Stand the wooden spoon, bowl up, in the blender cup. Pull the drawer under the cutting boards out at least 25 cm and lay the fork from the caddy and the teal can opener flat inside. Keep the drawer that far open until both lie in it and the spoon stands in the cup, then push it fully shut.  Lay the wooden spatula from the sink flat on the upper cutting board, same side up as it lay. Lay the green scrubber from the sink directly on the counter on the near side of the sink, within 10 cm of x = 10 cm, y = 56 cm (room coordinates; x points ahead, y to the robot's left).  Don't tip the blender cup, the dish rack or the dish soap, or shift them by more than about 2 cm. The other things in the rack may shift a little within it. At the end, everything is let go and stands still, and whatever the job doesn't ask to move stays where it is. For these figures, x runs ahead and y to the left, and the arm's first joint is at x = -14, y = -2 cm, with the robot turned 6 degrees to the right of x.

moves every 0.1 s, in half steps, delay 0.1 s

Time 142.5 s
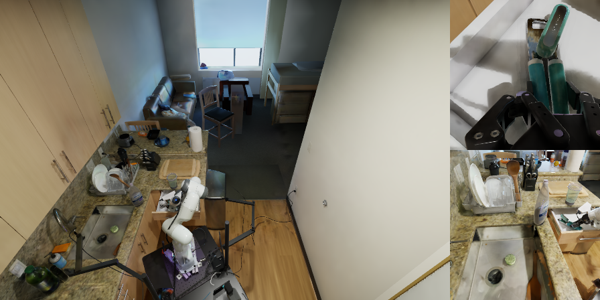C538 R357946589466581547580498561050e438812523

R487490526511500499490
R490490524509500498490
R489490520507498498523
R493492513504498499523
R496496507502500500523
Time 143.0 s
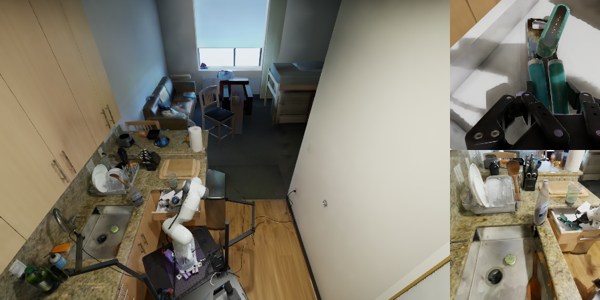C538 R356945592466580550579495561057e439813524

R501500502500502500516
R505506497498502500507
R503508495
R503508495
R503506495
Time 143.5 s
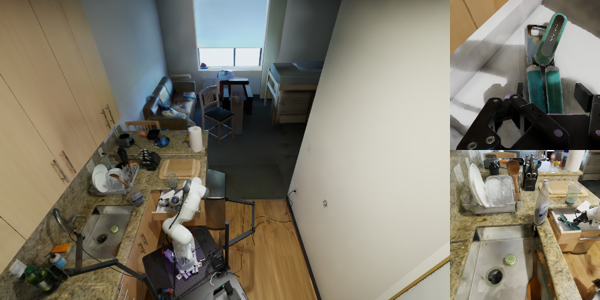C538 R356944593466579551579495561073e440813524

R503506495
R505504497
R505502497
R503502497
hold
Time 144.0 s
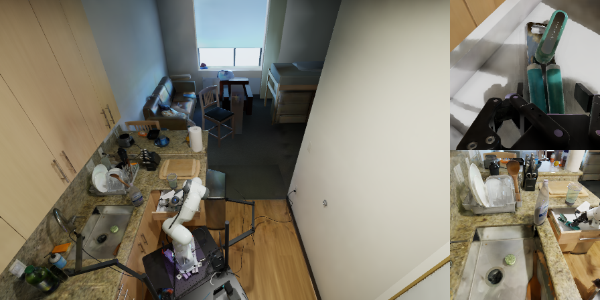C538 R356945592466579551580495560073e440813523

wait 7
R499462496
R499428489
R467394465500500498500
R436370441499502496500
R399374415498502493500
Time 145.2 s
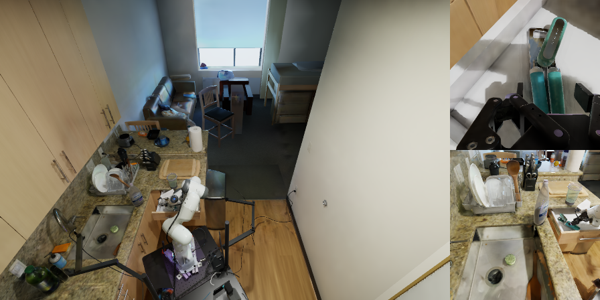C538 R352937590467580550581497559073e434806520

R377390397497504489500
R365406390497506489500
R364416392497508487500
R367422397497510487505
R370428402495510486505
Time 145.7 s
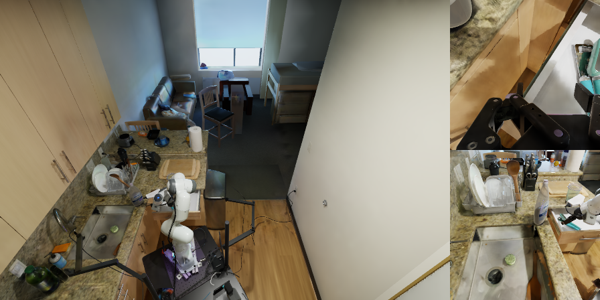C538 R325921570473585546583497556074e414789510

R369434406493510486506
R365440407493512486500e418468440
R358448409489512487500e426488467
R349454411486514488500
R336466420481516487500
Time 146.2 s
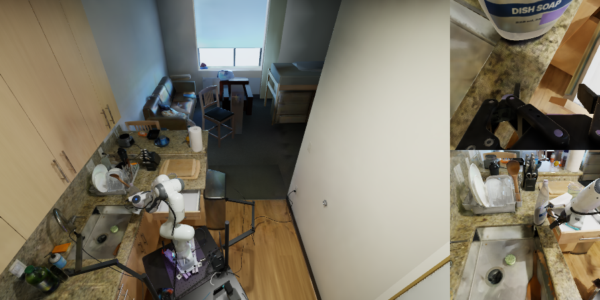C538 R299912550485590541587492548080e396784501

R327482426472520487500
R317518434458528487505
R311550441445534488505
R308584452435542494506
R309610463431546497500e348710588
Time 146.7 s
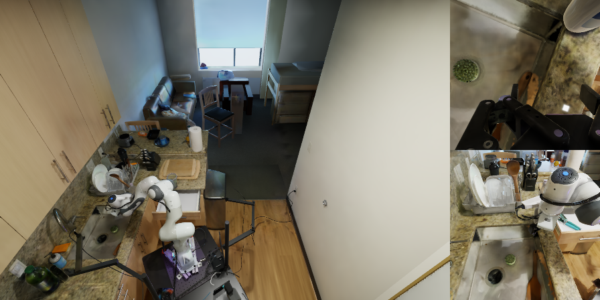C538 R270908534501597525594491533085e379796506

R319624476429550503500e354720565
R327626482431552505500
R361604494445544507500
R393582506457536506500
R434554519474524504500
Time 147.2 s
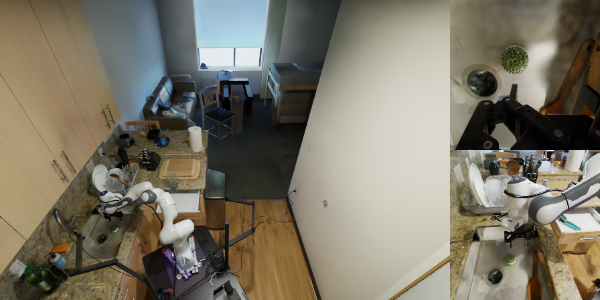C538 R244926525500599487600501509087e359822514

R461528525487514503500
R479512526493508502500
R488504524496506501500
R494504523
R495506521
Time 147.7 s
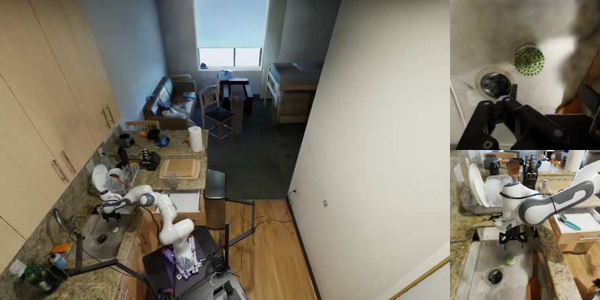C538 R240929526498598482600502503087e355831514

R496508517
R498508510
R497506503
hold
hold
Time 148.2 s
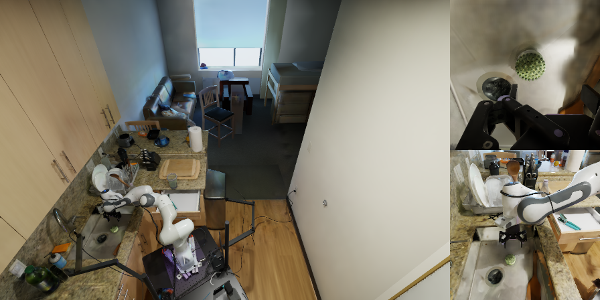C538 R239930529498598480600503502087e354834514

hold
R502496500
R504498501
R503500503
R503500503
R503500503
R503500503
R503500503
R503500503
R503500503
R503500503
R503500503
R503500503
R504500501
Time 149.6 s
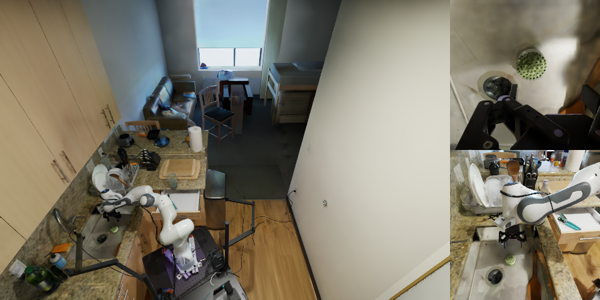C538 R239930528498598480600503502087e354834514

R492532498
R483566494500500498500
R472602489499502496500
R456632485
R454632486496504499500
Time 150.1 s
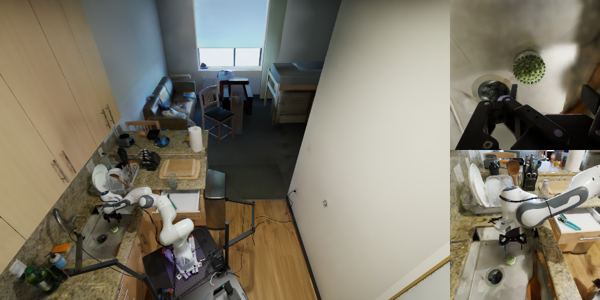C538 R239939527501598481600500502087e351839512

R460624488496504501500
R468596496495504503500
R477570502497504503500
R482548508
R486536507
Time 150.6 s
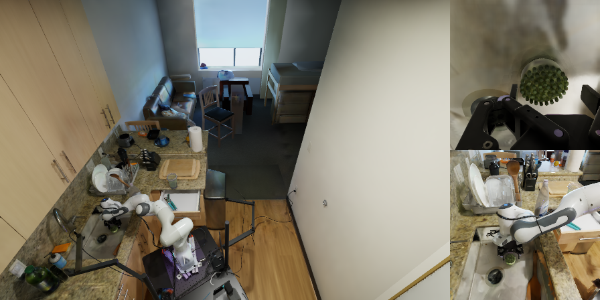C538 R235954524502598480600499502087e345852506

R486528507
R488522505
R489520503
R491520504
R491520504
